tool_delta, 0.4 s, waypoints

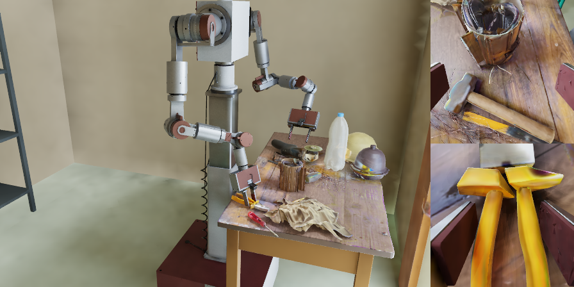R 165 864 1575, 23 94 -25, -72 -1 -70, 43. L 438 664 1896, -30 77 -56, -89 -1 46, 84. Base. Camera 884, 0 34 94, 100 0 0

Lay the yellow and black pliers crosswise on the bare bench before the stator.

R498495480501500500457 L500500500500500500500 B500500500
